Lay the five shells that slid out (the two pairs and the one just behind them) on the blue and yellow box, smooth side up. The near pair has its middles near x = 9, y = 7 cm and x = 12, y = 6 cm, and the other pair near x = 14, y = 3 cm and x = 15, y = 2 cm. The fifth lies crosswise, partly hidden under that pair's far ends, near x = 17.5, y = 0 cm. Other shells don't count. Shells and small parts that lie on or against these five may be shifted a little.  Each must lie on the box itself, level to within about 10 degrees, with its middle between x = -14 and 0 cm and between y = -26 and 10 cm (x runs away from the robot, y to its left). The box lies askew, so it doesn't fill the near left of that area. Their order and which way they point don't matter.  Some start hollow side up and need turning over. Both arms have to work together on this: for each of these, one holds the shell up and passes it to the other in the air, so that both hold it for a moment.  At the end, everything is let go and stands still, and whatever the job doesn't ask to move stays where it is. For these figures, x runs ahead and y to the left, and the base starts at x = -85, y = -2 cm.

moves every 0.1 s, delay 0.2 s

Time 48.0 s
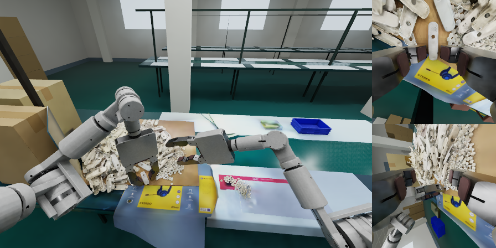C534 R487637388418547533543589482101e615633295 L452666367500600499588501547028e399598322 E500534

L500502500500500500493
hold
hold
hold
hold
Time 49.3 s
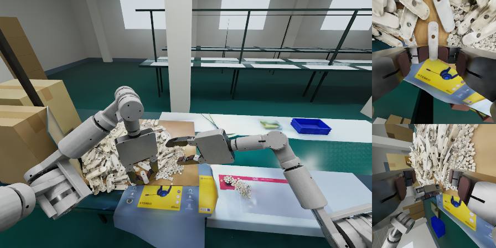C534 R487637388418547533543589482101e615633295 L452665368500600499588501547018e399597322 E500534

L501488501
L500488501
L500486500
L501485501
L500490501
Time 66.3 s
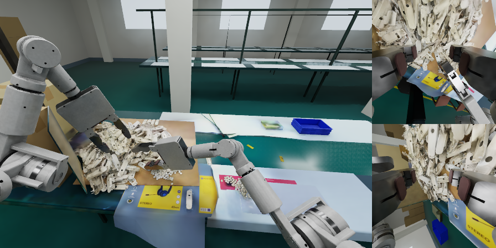C534 R445646387418547534543589482101e584633294 L418625392520596521577471556101e380586323 E500534

R500504500
R500504500
R500505500
R500505500
R500505500e506500502
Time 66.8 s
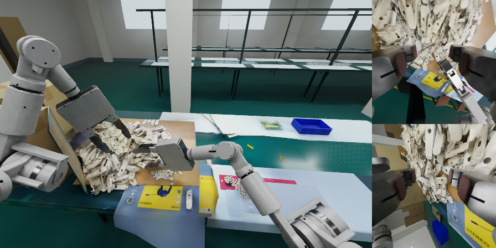C534 R444648388418546535542589482101e584633293 L418625392520596521577471556101e380586323 E500534

R500505500e506500502
R501505499500502499500
R500502496500504500500
R500501494500504500500
R500502493500504500500
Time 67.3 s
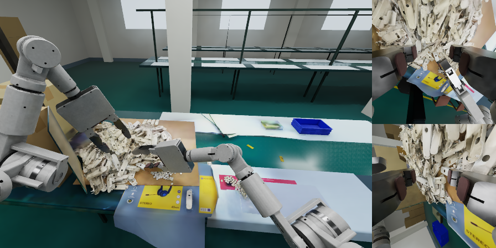C534 R444650388419546536542589481100e585634293 L418625392520596521577471556101e380586323 E500534

R500501493500503500500
R500501495500502500500e504503498
R500501496500503500500
R501502496
R500501496500502500500
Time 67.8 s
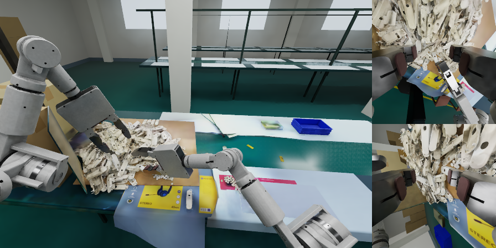C534 R444650385421546542540589478100e586637289 L418625392520596521577471556101e380586323 E500534

R501501497500503500500
R500501496
R500501496500502500500
R500501497
R500501497e505499503
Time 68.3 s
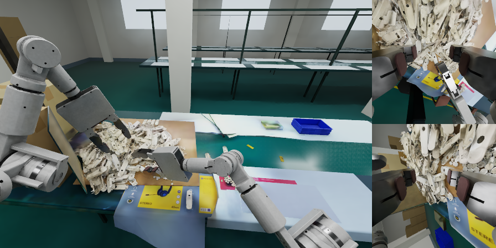C534 R445650383423546545539589477099e586639287 L418625392520596521577471556101e380586323 E500534

R501501498500502500500e505499503
R501501498
R500501497500501499500
R501501498500502500500
R500500497
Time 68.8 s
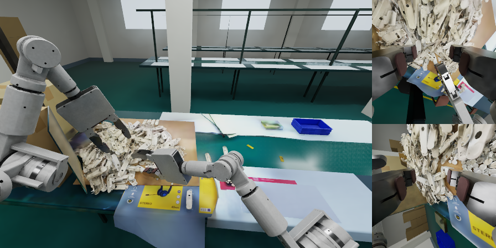C534 R445650382425546547539589476099e587640286 L418625392520596521577471556101e380586323 E500534

R501501497500502500500
R501501497
R500501497499501500500e502499502
R500501498e502498504
hold
